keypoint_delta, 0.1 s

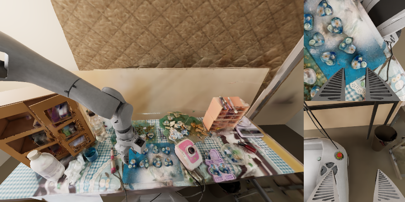R 367 816 -28, -2 87 49, 100 3 -2, 119. L -112 575 279, 0 100 0, -48 0 -88, 57. Base. Camera 618, 0 58 81, 100 0 0

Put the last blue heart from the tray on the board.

L500495532510500502491499499 B500500500
